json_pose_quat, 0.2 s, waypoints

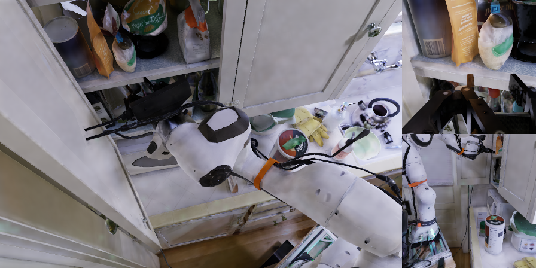R 686 133 678, 98 -6 -20, -8 -99 -10, 44. Camera 223 304 1314, 35 -29 -89, -64 -77 0
{"arm": {"position": [0.686, 0.133, 0.678], "rotation": [0.014, -0.772, 0.064, -0.632], "gripper": 0.044}}

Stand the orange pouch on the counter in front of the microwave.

{"arm": {"position": [0.697, 0.136, 0.673], "rotation": [0.020, -0.776, 0.068, -0.627]}}
